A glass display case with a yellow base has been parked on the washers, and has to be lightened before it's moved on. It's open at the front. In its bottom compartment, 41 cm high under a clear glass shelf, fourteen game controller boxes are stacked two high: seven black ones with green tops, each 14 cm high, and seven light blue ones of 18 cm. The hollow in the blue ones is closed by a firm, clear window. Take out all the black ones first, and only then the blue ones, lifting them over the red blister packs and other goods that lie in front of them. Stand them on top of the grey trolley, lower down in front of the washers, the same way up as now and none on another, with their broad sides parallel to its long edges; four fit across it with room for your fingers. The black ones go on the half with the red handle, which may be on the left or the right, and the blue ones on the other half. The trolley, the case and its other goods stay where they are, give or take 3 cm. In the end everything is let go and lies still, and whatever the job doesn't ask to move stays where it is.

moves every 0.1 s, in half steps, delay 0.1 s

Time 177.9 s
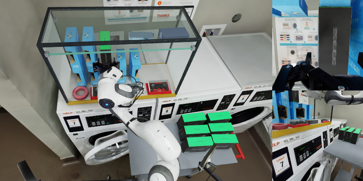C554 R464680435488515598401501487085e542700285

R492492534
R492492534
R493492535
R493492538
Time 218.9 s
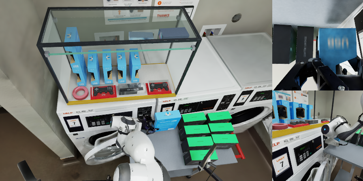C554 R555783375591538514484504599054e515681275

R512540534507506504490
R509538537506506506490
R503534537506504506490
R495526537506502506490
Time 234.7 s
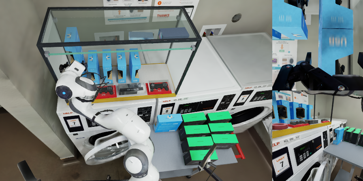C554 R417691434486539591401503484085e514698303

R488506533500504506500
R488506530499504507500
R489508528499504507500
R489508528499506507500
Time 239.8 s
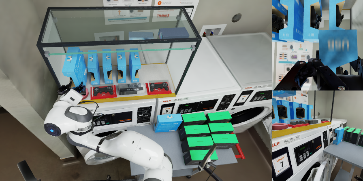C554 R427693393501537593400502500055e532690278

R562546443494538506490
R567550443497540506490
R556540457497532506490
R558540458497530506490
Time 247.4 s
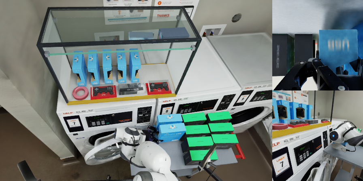C554 R563791358592538511488500599055e531685267

R497506494
R497506494
R497506494
R497504494
R497504497
R499502499
hold
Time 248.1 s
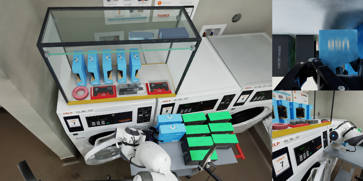C554 R563792357592539510489500599055e531685267

hold
R499510499
R499518499
R500518500
R500520503
R501520504
R500522506
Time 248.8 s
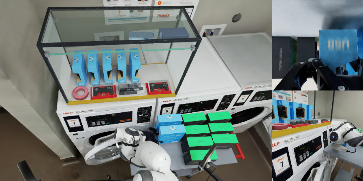C554 R563794356592539509490501599055e531685268

R501522507
R502522510
R503516511
R502510513
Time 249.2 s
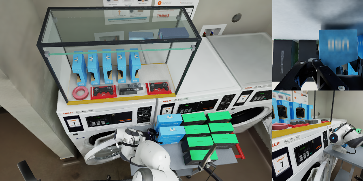C554 R562796356592539508490502600055e531686270

R503506514
R503504514
R503504514
R503504514
R503506514
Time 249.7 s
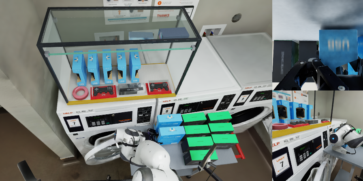C554 R563797356592539509490502599055e532686270

R503506511
R500504508
R500502506
R499502504
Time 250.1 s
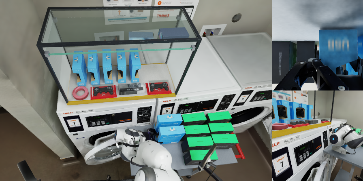C554 R563797357592538510489500599055e534688270

hold
hold
hold
R499502501499498501517
R499502501499498501517
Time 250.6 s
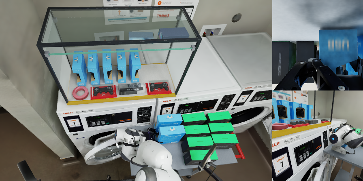C554 R563797357592538510489500599055e534688271

R499502501499498501517
R500502500499498501514
hold
hold
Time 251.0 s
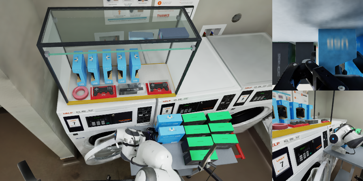C554 R563798358591539510489500599071e534688271

R503498497
R503498497
R503498497
R503498497
R503498497
hold
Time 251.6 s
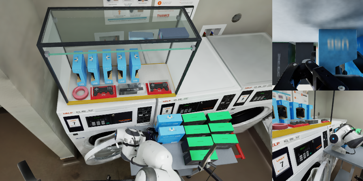C554 R563798357591540510489501599071e534688270

R494494497
R489492494
R483490492
R481492487
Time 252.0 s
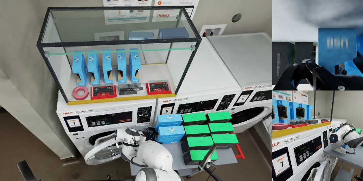C554 R562797358591540511488500599071e534688270

R479492485
R479492482
R476492479
R474490478499506499500
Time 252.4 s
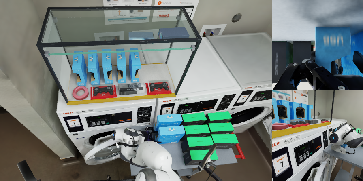C554 R560796359591540513486499599071e534687269

R474488475499506499500
R474486475497508497500
R470484473499508496500
R467484473499508496500
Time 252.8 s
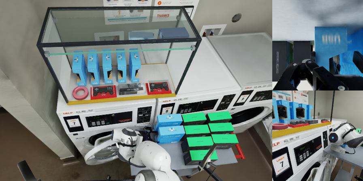C554 R556795359590541513486499599071e533687269

R457478475499506496500
R450474476499504496500
R446460489499496493500
R448450499498490490500
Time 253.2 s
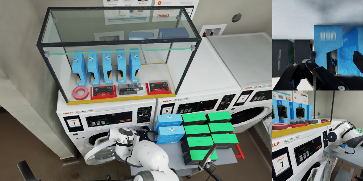C554 R550792359590541514485499599071e532686269

R456440513498480487500
R463436526498474484500
R469430543501464482500
R469428557503458483500
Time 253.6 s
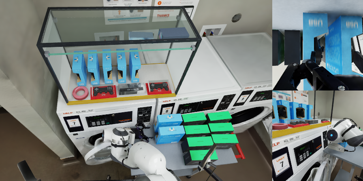C554 R543783364590536525473499596071e531684265

R465428564503452486500
R462428567504450490500
R458424565503448494500
R458422563503448500500
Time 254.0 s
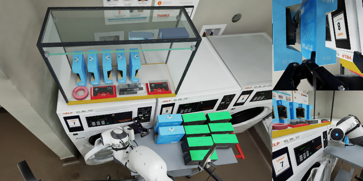C554 R538769376584525548450501587071e531683258

R458414557501448504500
R458408554500448506500
R455398551499446507500
R454390553499446507500
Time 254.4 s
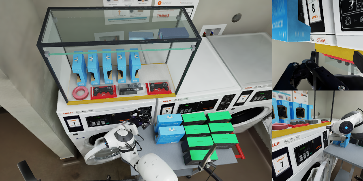C554 R533755387569522569429503570071e539688247

R452380557497444509500
R450374560497444509500
R445372567496444510500
R443374573494446509500
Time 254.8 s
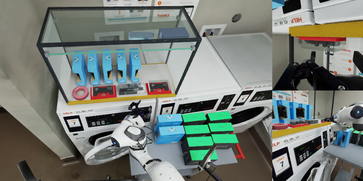C554 R527736396546524585412503547071e549695238

R440382581492448509500
R436390591490448510500
R433402605490446510500
R435410612490446510500
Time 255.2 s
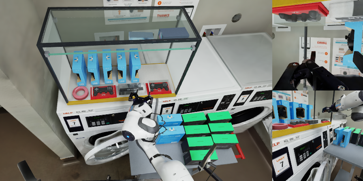C554 R522716406522526594403504522071e553699240

R442434614492452509500
R447452608496460507500
R451472590496470507500
R453488577497478509500
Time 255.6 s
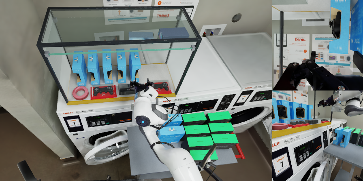C554 R518705420500528596400504499071e556702253

R457496567497482509500
R461500557497486509500
R464504551497488509500
R465504539496490510500
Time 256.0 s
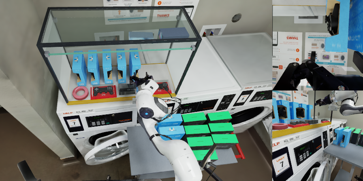C554 R516703429494528596400504493071e555703263

R465506533496490510500
R465508530496490510500
R465510530496490510500
R464512529496490510500
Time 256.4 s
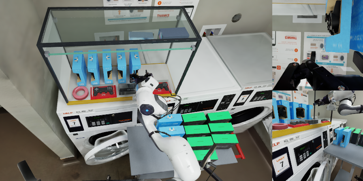C554 R515703433493528596400505492071e555704267

R462512530496492510500
R462510527496492510500
R463510523497492511500
R466508517497492511500
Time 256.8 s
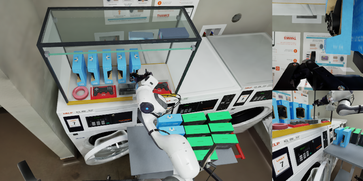C554 R515703436493528596400505491071e555704269

R466508514496492510500
R466506512496492510500
R466506512496492510500
R465506510497492511500
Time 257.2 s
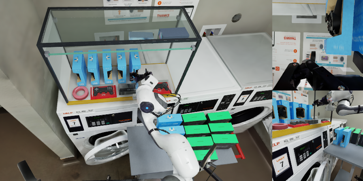C554 R515704436493529596400504491071e555705270

R470506510497494509500
R479506507499494507500
R492504503
hold
